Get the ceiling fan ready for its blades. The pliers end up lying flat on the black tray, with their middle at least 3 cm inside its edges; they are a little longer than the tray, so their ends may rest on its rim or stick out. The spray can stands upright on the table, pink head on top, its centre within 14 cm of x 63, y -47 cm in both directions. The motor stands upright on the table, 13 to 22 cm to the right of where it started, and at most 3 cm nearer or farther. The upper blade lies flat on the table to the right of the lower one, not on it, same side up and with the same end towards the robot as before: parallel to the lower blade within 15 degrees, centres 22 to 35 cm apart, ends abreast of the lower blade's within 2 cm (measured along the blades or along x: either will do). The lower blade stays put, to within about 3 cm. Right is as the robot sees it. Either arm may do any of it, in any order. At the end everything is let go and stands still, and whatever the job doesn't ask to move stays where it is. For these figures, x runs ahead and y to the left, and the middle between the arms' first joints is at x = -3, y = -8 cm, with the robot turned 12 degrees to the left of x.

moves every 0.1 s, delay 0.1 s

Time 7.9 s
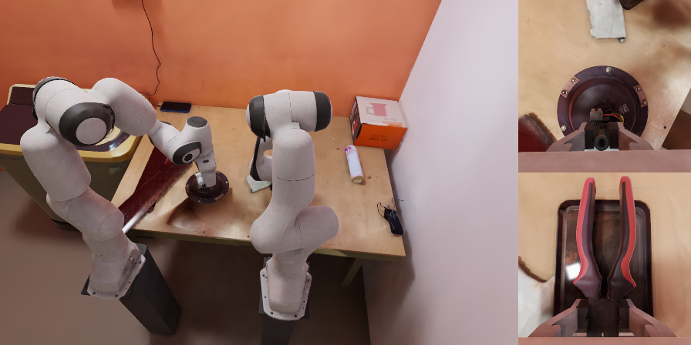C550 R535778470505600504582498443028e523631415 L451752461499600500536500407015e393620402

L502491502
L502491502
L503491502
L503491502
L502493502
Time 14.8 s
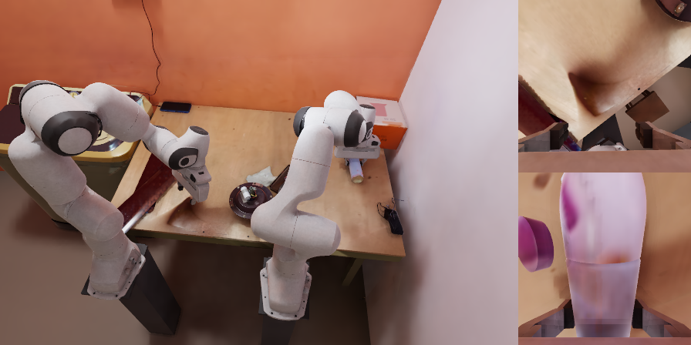C550 R617778502500597474600500499051e557660436 L431753435473591468566494425077e389618394

R497477500 L436508490493492508500
R496478499 L436509488493492508500
R497483498 L436510486493492509500
R498492498 L438511483493492509500
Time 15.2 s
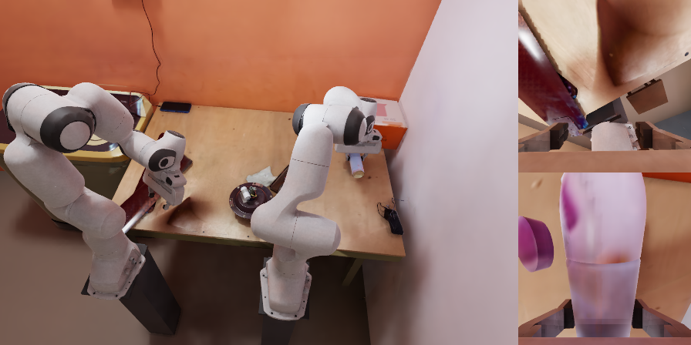C550 R616770502499597474600500499051e556656434 L404757429467583454577495436077e384617393

R500496499 L439511483493492508500
R500498499 L439512480494493507500
R500498499 L439513480495494506500
R500498499 L448512483497496504500
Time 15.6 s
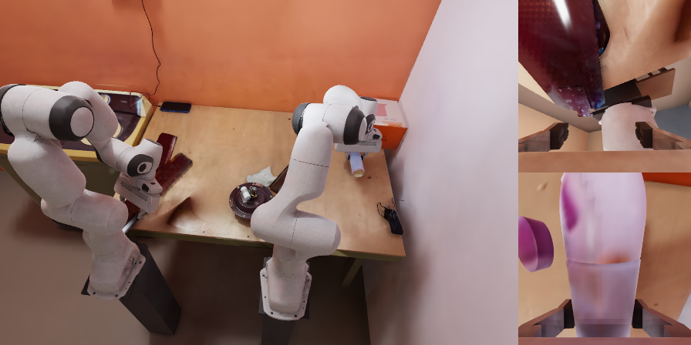C550 R616769502499597474600500499051e555655434 L378762421464573442584499446077e380618398

R500498499 L455511486498497502500
L471506492
L481504494
L494502498
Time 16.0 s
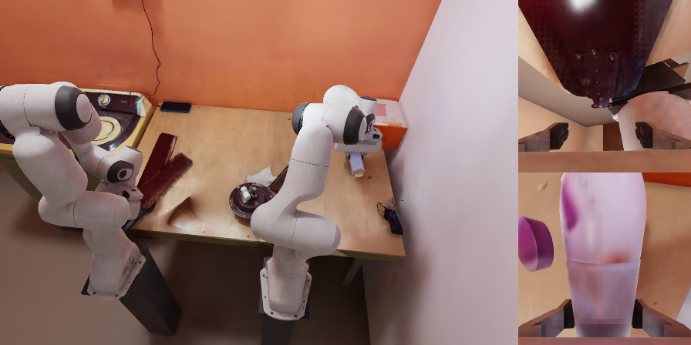C550 R616768502500596474600500499051e555655434 L362765415464570439586500449077e376618402

L498501499
hold
hold
R499499501504499501490 L499504498501500500486
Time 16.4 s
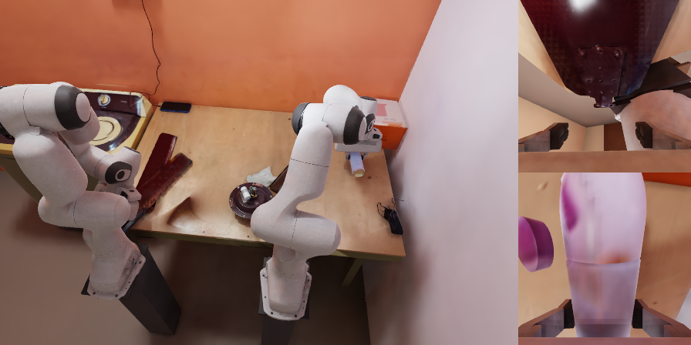C550 R616768502500596474600500499051e555655433 L361766415464571439586500449077e375619402

R497497502507499501490 L499508496501500499486
R494494503513497503490 L497516492502500498500
R493492503517496504490 L495521491504500498506
R492490504523495505490 L494523490504499498500
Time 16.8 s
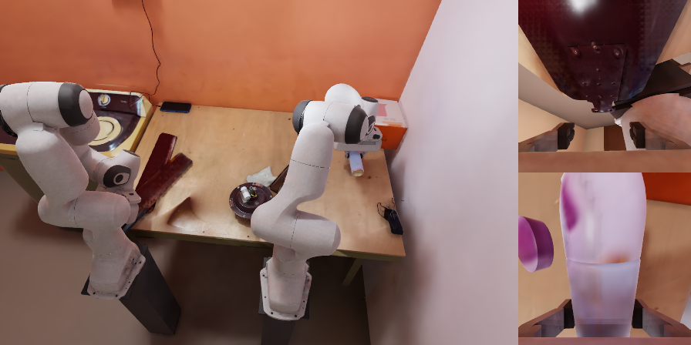C550 R614766504498599486600502502051e556650430 L360770413465572440586500449064e374620407

R491489504525494506490 L495522490504499498500
R490488506527495506490 L496516493503500498500
R490487506526495506490 L498512495
R490487507527494506490 L498507498e490506511
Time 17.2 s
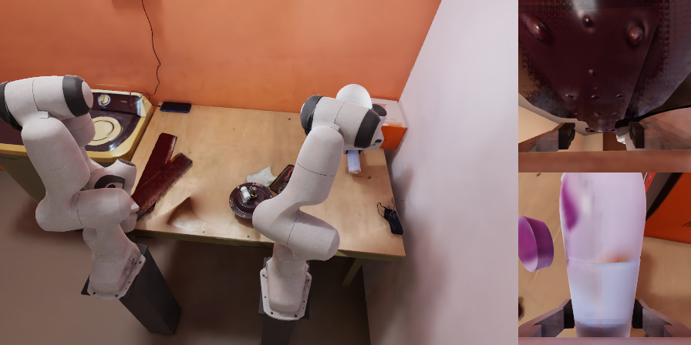C550 R610761506490597521599507512051e560642420 L358778409468575443586499450062e369624418

R490488507527494506490 L498506499e490506509
R491489507527494506490 L498504499501500500460
R489491507527494506490 L499502500501500500460
R487494510527495506490 L501501500500500501460
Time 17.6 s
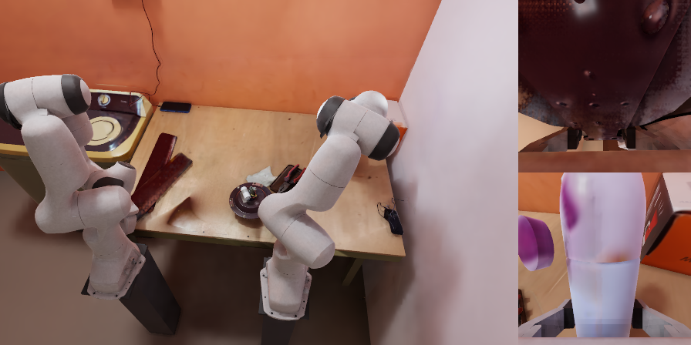C550 R606755509478581554597509524051e570640410 L358780409467576444586500450045e366626421

R487496510527495505490 L500500500500500500460
R487497510527495505490 L500500500500500500460
R488496510527496506490 L500500500500500500460
R489498509524496505490
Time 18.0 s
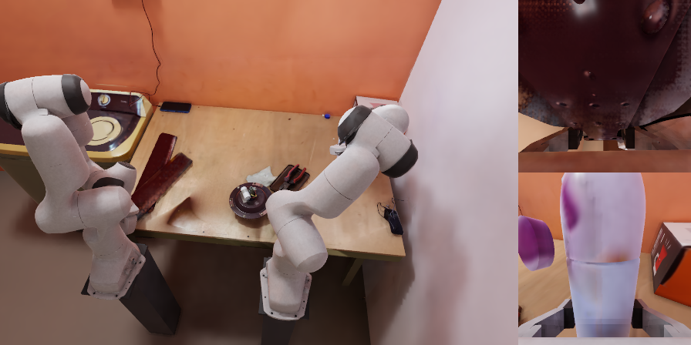C550 R599754512467553578593506536051e582644402 L358780409467576444586500450044e366626421

R490500509522496504490
R493503507515498503490 L500499501
R497506505511499502490 L500499502
R500507503505500501490 L501495506503500499490
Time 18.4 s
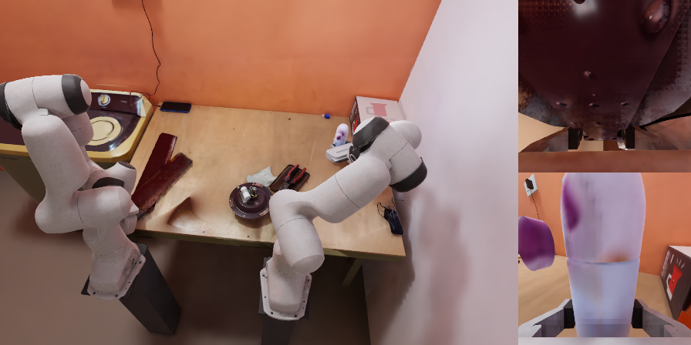C550 R595755515460529587591501542051e591652399 L358780409467576444586500450044e366626420

R502506503 L501492510505500498490
R503505502 L501488512506500497490
R502502503 L500489512504499498490
R502501503 L499493508503500499490
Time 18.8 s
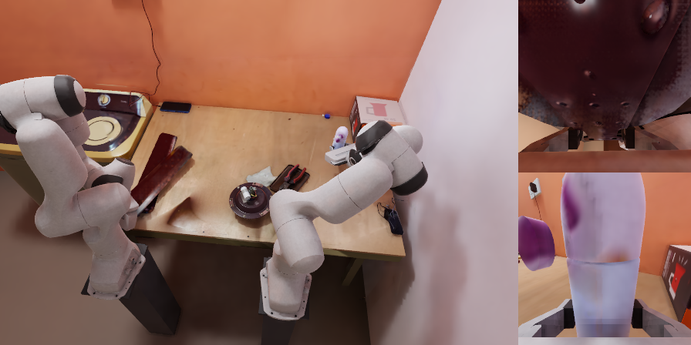C550 R594758515459526587591501542051e593655399 L358777413470580448587500450044e365623415

R502500502 L501495501503501499490e473499482
R502500502 L502495499503501499490e461501477
R502501502 L500493504505499498490e445503463
R502501502 L499493509506500499490e456502466
